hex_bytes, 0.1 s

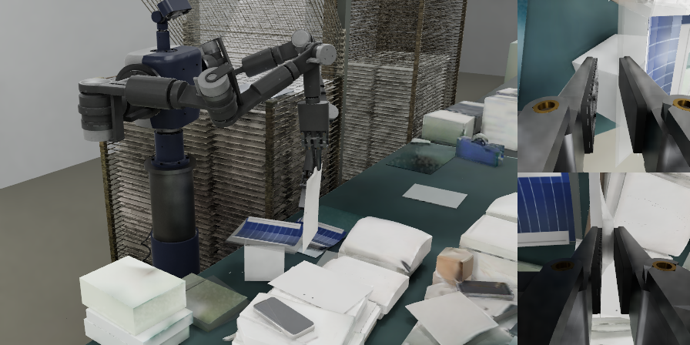R 173 560 1597, 8 100 -2, 93 -9 -36, 8. L 153 772 1789, -23 71 -66, -25 -70 -67, 14. Camera 951, 0 34 94, 100 0 0

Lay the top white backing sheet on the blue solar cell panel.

8057CD83280D8067DDFFF800800800800800800CA7
